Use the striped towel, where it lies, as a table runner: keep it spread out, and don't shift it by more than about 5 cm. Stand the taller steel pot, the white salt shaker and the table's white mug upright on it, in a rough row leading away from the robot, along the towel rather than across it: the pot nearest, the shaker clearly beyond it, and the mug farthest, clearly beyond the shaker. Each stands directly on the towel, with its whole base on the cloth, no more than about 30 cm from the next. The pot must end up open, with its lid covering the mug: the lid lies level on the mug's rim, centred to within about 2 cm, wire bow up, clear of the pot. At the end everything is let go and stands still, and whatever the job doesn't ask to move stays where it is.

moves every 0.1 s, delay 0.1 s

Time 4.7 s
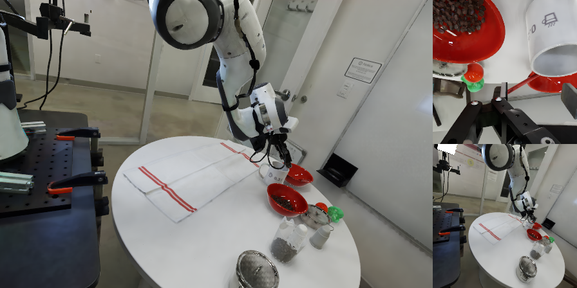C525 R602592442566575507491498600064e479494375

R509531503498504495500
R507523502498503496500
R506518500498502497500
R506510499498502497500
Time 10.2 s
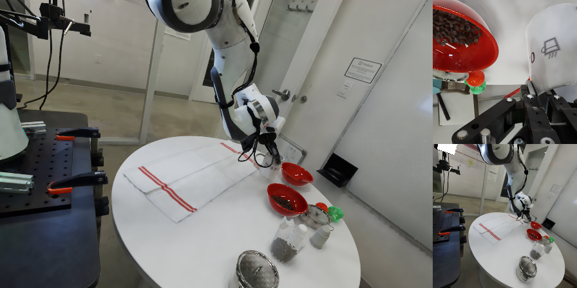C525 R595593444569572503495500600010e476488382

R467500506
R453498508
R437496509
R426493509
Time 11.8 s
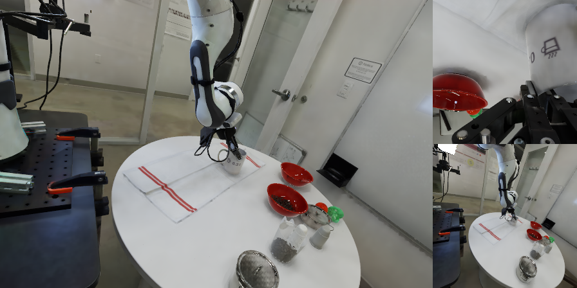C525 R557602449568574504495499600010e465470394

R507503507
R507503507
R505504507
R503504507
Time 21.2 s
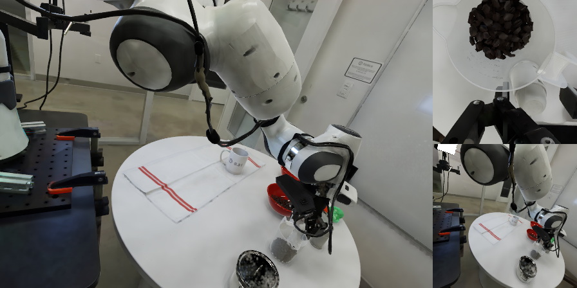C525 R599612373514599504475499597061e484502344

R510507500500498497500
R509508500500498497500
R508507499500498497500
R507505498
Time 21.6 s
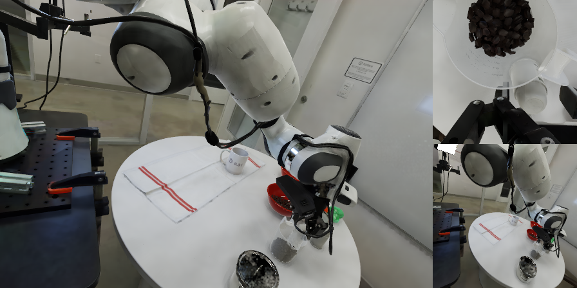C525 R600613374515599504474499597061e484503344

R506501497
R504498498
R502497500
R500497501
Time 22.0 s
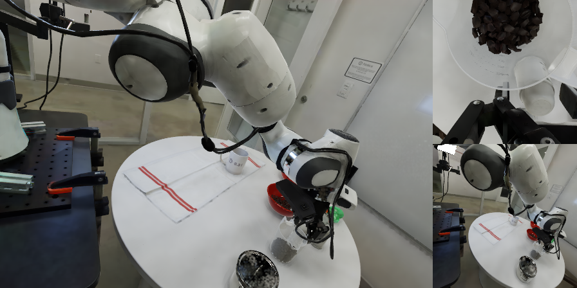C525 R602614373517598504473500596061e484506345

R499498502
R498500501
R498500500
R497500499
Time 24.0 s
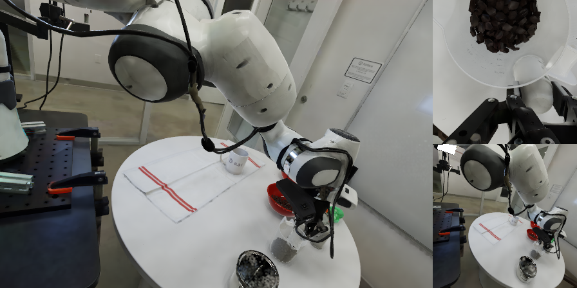C525 R602614373517598505473500596039e484506345

R500499499500500500462
R500499499500500500462
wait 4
R499491500
R499481500
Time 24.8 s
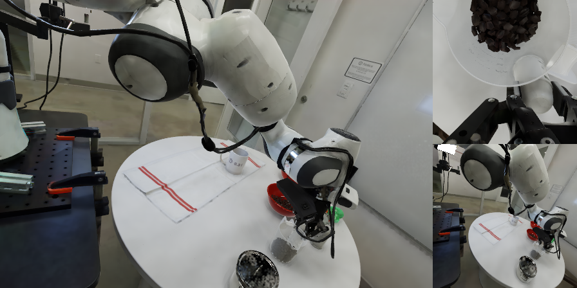C525 R602613373517598505473500596039e484505344

R500462500
R500446501
R498437501
R495434501
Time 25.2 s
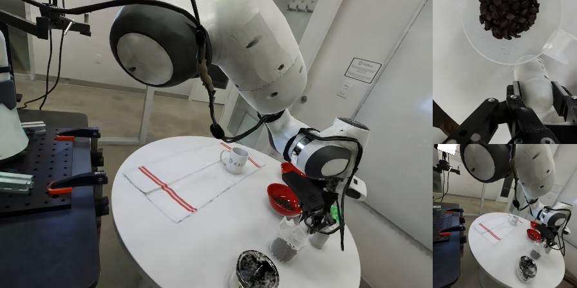C525 R604603373518598505472500596039e484498342

R493446501
R491459501
R492478502
R493492503501503501490
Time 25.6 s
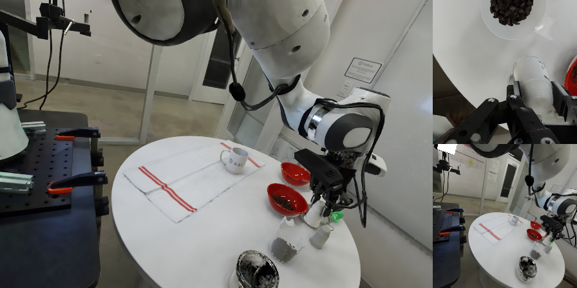C525 R604587372517598504471501596038e484485339

R495499504501503501490
R498501505501503501490
R500500505501503500490
R502499504501503500490
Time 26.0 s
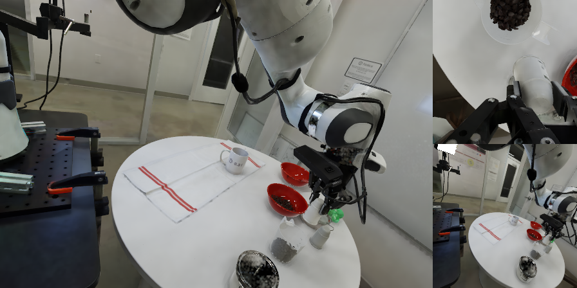C525 R602586372516599504471501596038e483482338

R502498504
R502499504
R502499503
R502499502
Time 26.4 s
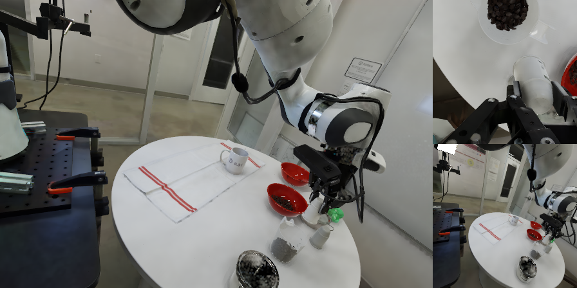C525 R602586373516599504473500596038e483482338

R502499501
R502499500
R502500500
hold
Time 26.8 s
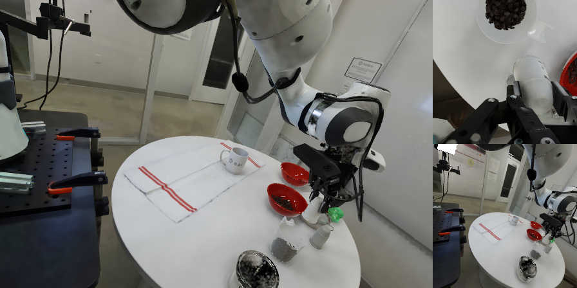C525 R602585373516599504474500596038e483482338

hold
hold
hold
R501502499
R501502499
R501502499
R501502500
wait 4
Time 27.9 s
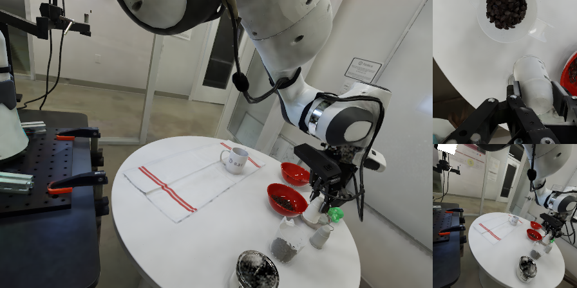C525 R602585373516599504474500597038e483482339

hold
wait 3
R493500506501498499490
R485500513501496500490
R470500526501493500490
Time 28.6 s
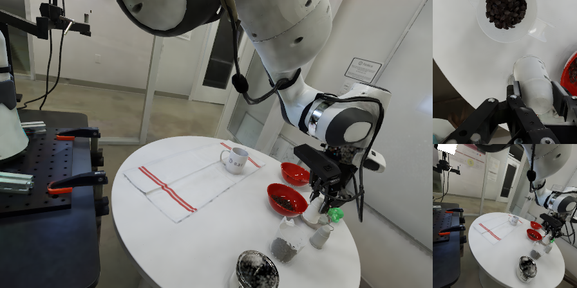C525 R602586373516599504474500596038e483482339

R457497537500491499490
R443495546500488498490
R433493549499488498490
R425495550499488499490
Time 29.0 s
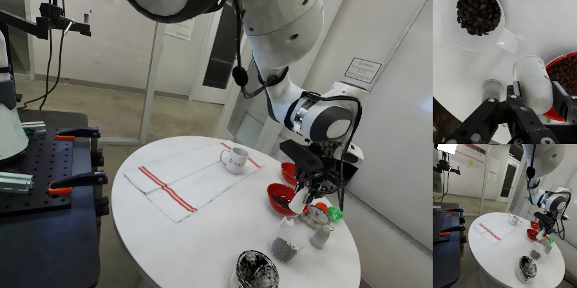C525 R593588386515599507465499593038e482478339

R421497550499488499490
R421500549499488499490
R422503549499488498490
R424506550499488498490
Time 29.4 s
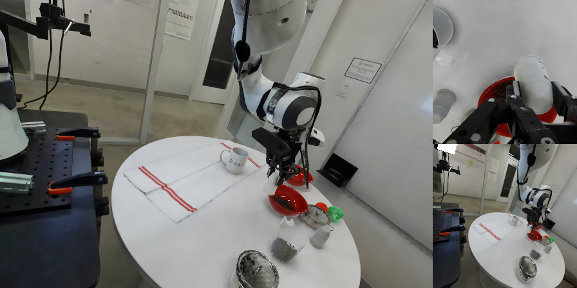C525 R575590403513599509452499588038e480469341

R425507550500488498490
R427508550500488498490
R429508549500488498490
R436516544500489497490
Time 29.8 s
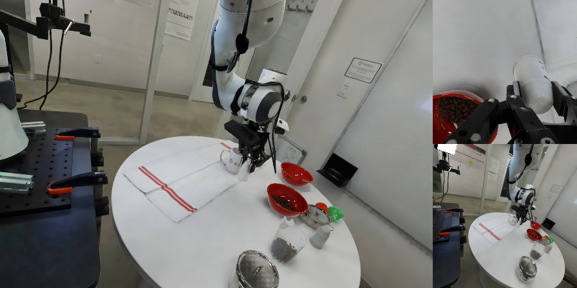C525 R554596421511599511441498580038e479466347

R442523540500489497490
R458530527500493497490
R472535517501496498490
R485530509502499498490
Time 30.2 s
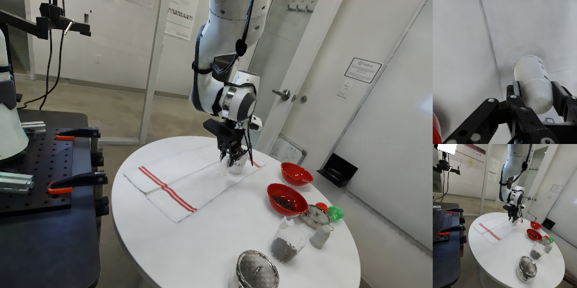C525 R539604432511599509432500573038e479467354

R493525505503500498490
R499518505504501498490
R500514506504501498490
R499507508503501498490
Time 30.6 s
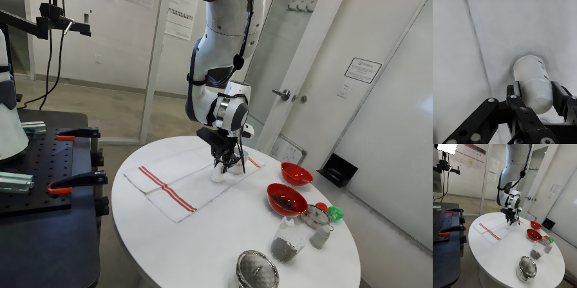C525 R537612432511599509431501573038e480471357

R498504508503501498490
R497503507
R496503506
R496503506
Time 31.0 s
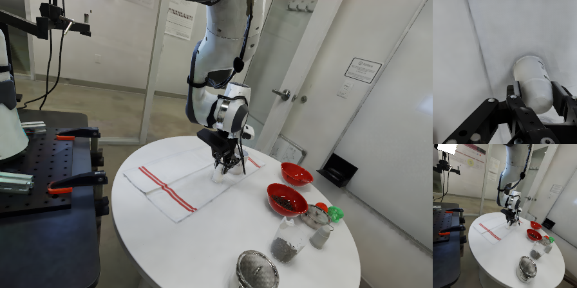C525 R537613433512599509432501573038e481472358

R495503506
R495503505
R495503504
R495503503
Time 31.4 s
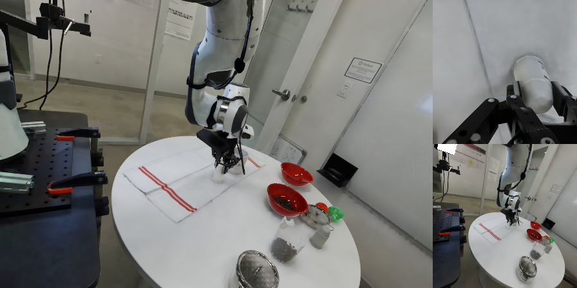C525 R538613433513599511432501573038e481472358

R495503502
R495503502
R495503502501500501522
R494503502501500501522
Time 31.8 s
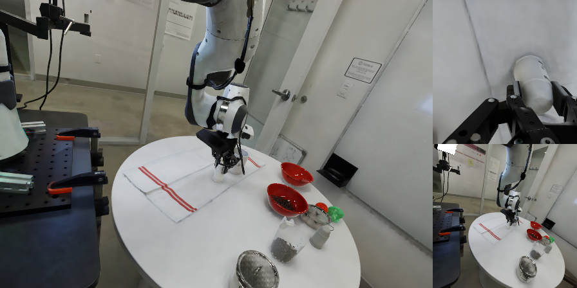C525 R538613434513598511432501573038e481472358

R495503502500500501522
R496501502500500500514
R500497501
R503495500
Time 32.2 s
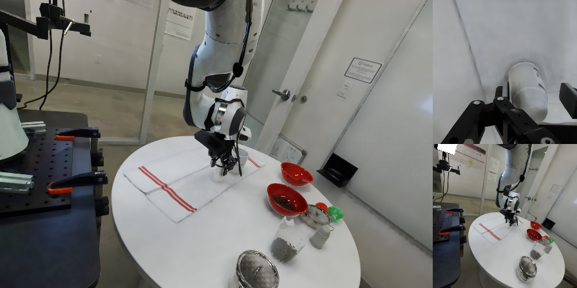C525 R536615434512599511432500573060e481474358

R503494499
R502495498
R501496498
R500496498
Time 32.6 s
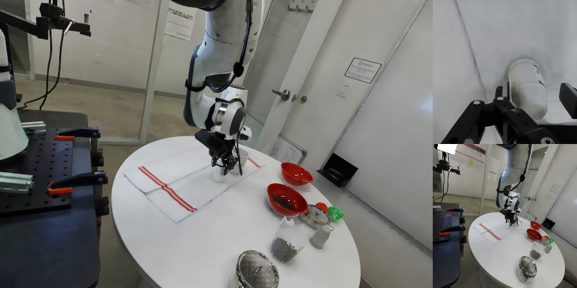C525 R536615435513599512432500573060e481474358

R500497498
R499498498
R498489498
R497480498
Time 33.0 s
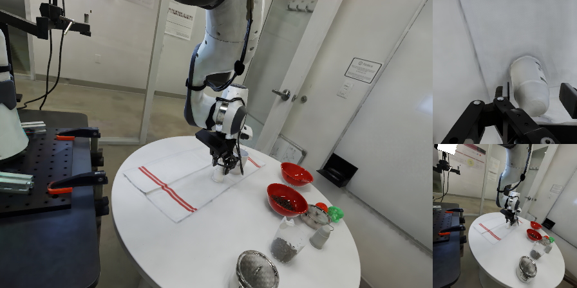C525 R537614435513598512432500573060e481472358

R497460495
R496443492
R499444467499500503500
R501452441497499505500
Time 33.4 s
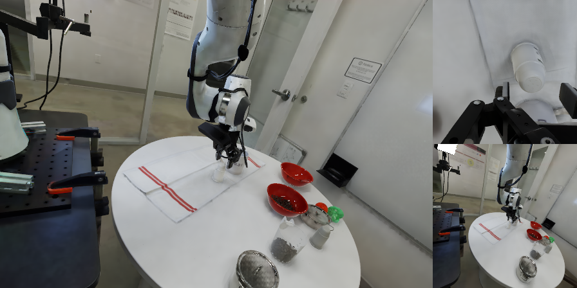C525 R539604435515598513433501574060e479466356

R503470418496498506468
R503484409496498507468
R502492409497498507472
R502494413497497507482
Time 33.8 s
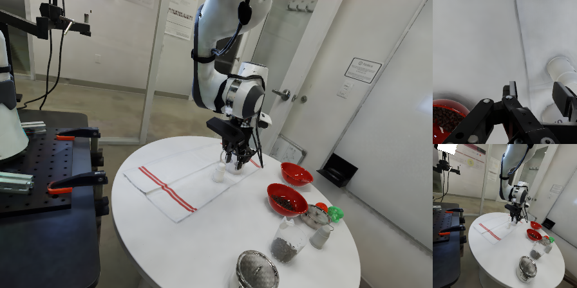C525 R543594412514599509434503575041e475457343

R503493417498497507493
R504491419498497507500
R506490420498497507500
R507490421498497506500
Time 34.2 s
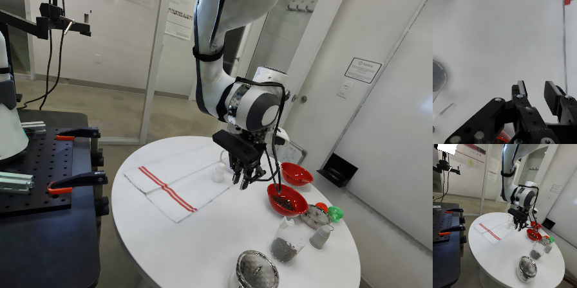C525 R547594385510599505434502575028e471454329

R507490422498497506500
R508491422499497506500
R510491422499497506500
R513491422499497506500
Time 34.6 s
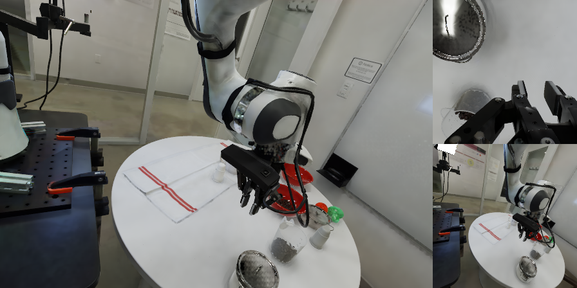C525 R550592358506600501434503575028e467452318

R513492430500497505500
R513493438501497505500
R511495457502497505500
R509497471503497504500
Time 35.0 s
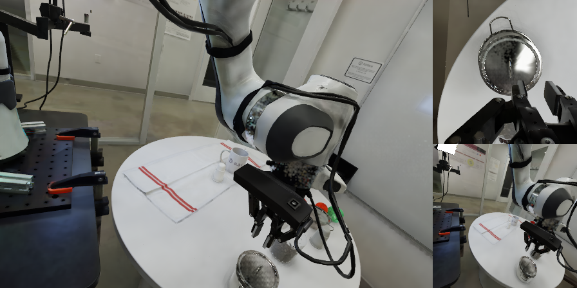C525 R553590334503600497434504575028e463452311

R507500489504497504500
R504502500504497503500
R503504506505497503500
R503504508505497503500
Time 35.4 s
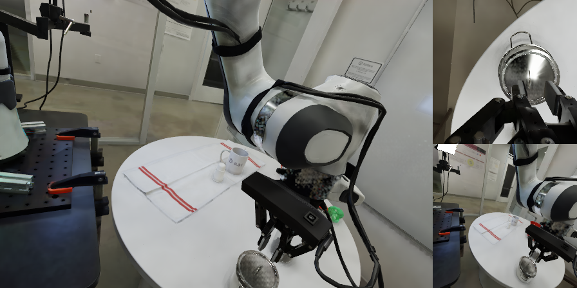C525 R554589327502600496434504575028e462453309

R503503507505497503500
R503503506505498503500
R503503504504498502500
R502503502503498501500
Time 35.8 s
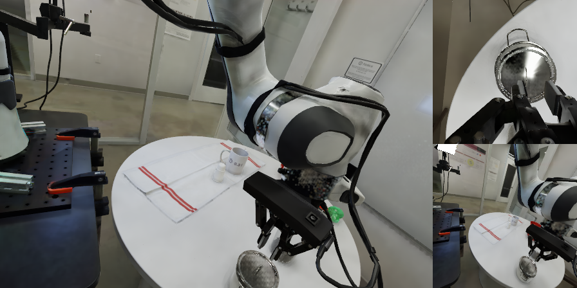C525 R554589329500600498433502574028e462454308

R501502501
hold
hold
hold
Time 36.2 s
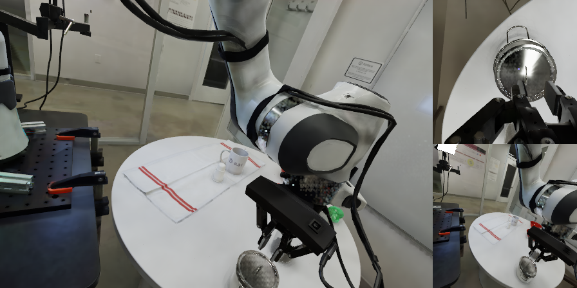C525 R555590329500600501432499573028e462456306

R499498500
R499498499
R499499499
R499499499
R499499499
R499499499
R499499499
R499499499
R499499499
R499499499
R499499499
R499499499
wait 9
R501508501
R503515502500500500500
R505528503500498500500
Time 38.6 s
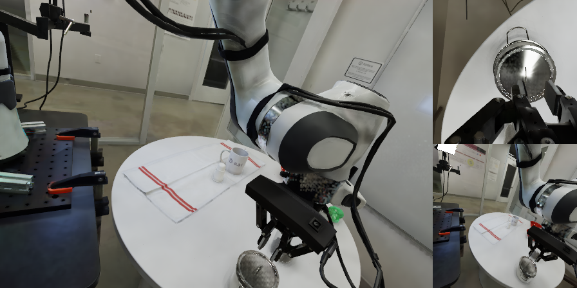C525 R554590329499600500431500573028e463455307

R509539505501497499500
R512543506501498498500
R514543505502498497500
R514538504502499497500
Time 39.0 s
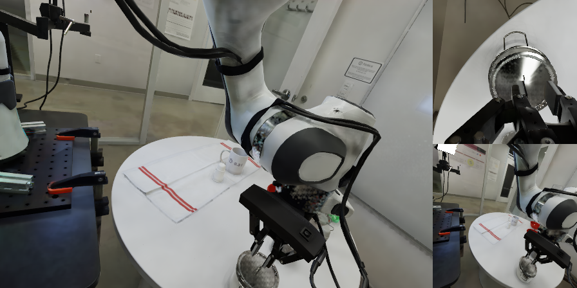C525 R553597329497600498430499571028e465459308

R514532503502500497500
R514523502502500497500
R513516502502500497500
R513511503501500497500
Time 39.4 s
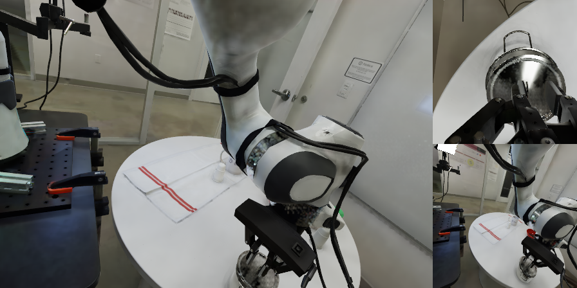C525 R553604329497600499429499571028e468464308

R512509503501500497500
R511509503501500497500
R510510503501500497500
R508510502
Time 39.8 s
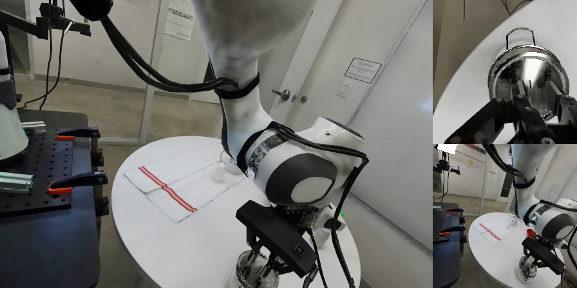C525 R555604330498600499429499570028e468465308

R505508502
R503504501
R501502501
R499502501
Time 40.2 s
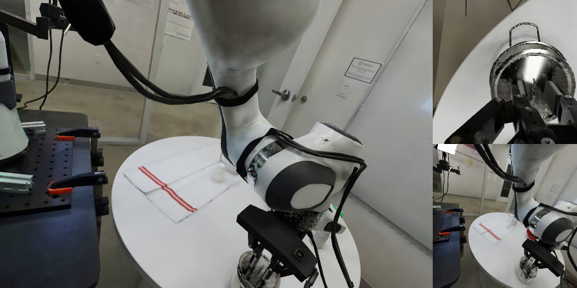C525 R557606330500600499429500571028e469467307

R499502501
R499502501
R499502501501500501472
R498502501501500501472
R498502501501500501476
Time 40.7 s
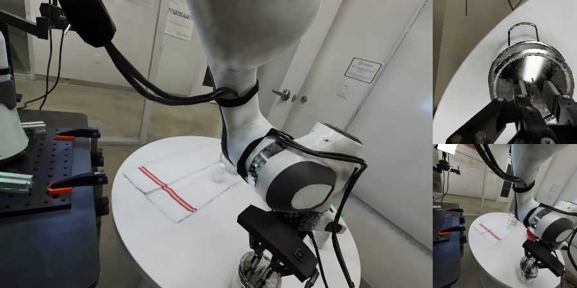C525 R557606330500600500429501571019e469467307

R497502500500500501486
R496502501
R495502500
R495502500
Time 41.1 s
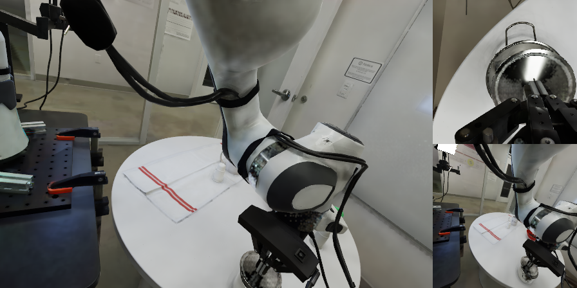C525 R558606330501600500429501571002e469467307

R495502500
R495502501
R495502501
R495502500
R495502500
R495491501
R495480501
R495463505
R495446508
R491448513
R487455517499500503498
R484469513498500503498
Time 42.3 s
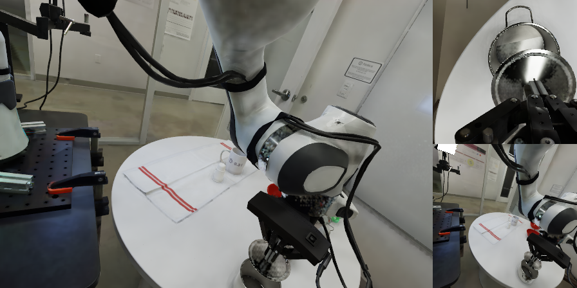C525 R561597334503600502429501571002e467464307

R483480507498500504498
R484486500498500503498
R485487498498500503498
R487487497498501503498
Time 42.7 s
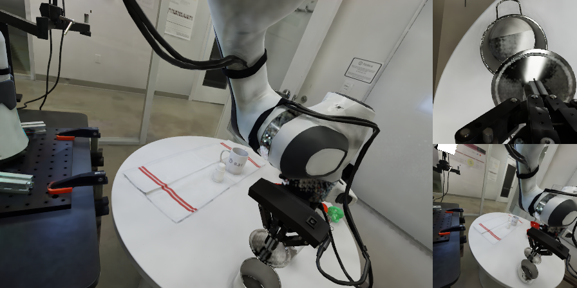C525 R560594337502600502429500570002e466461308

R488486497498501503498
R490486496498500502498
R493488496
R495492497
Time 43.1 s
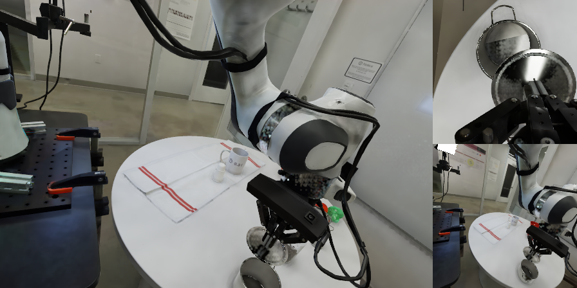C525 R557592337500600501429500571002e466459309

R497497498
hold
R501503500
R502503501
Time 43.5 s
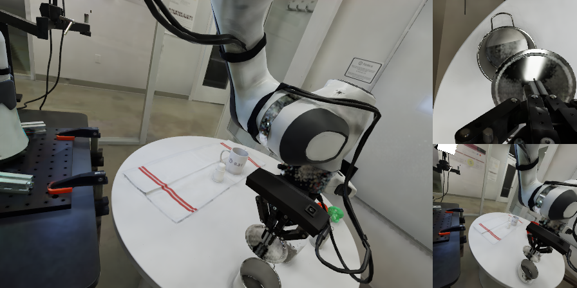C525 R556590336500600499429500571002e464456309

R503503501
R504503501
R504503501
R504503501
R504503501
R504502501
R504502501
R504501501
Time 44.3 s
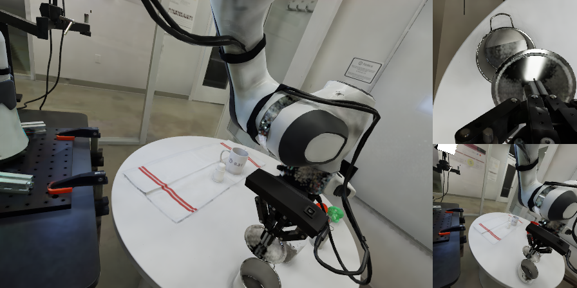C525 R556591336499600500429500571002e464456309

R503501501
R502500501
R501500501
R501499502
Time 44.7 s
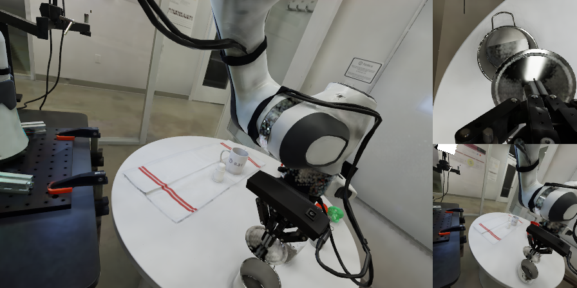C525 R556591336500600500429500571002e465457309

hold
R500499511
R500499520
R499499539
R498499555
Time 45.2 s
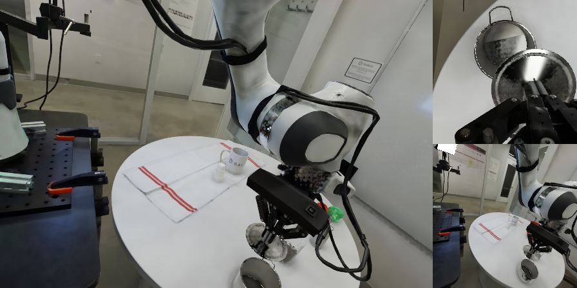C525 R557591339500600501428500569002e466457310

R497498570
R496498579499503500498
R496498581498503500498
R496498581498503500498
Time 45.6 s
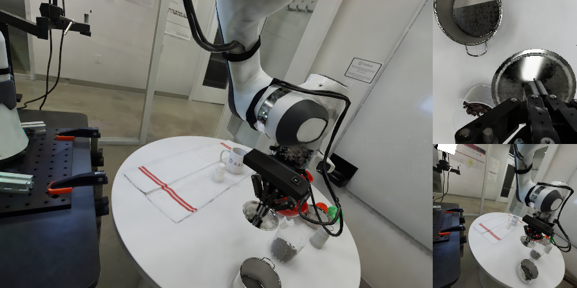C525 R557590361500600502427499569002e470457318

R497498579498504500498
R498499577498504501498
R499499575497504501498
R500500576497503501498
